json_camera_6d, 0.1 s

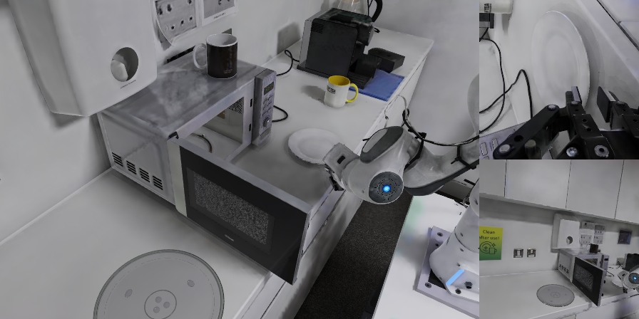R 266 12 1077, -9 -14 99, 3 99 14, 25. Camera 745, 2 -76 -65
{"arm": {"position": [0.266, 0.012, 1.077], "rotation": [0.995, -0.041, 0.088, 0.028, 0.989, 0.143], "gripper": 0.025}}

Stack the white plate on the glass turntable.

{"arm": {"position": [0.266, 0.016, 1.083], "rotation": [0.995, -0.043, 0.090, 0.030, 0.989, 0.143], "gripper": 0.026}}
